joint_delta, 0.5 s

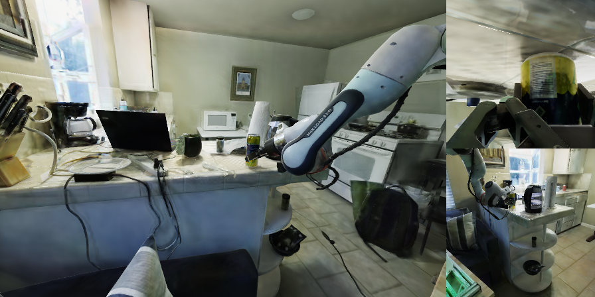R joints 3 23 10 -131 9 209 -12, 698 126 38, 80 15 -58, -18 98 0, 59. Camera 134 617 293, 82 -49 -28, -50 -86 4

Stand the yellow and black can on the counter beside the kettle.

R500499499499498506502460
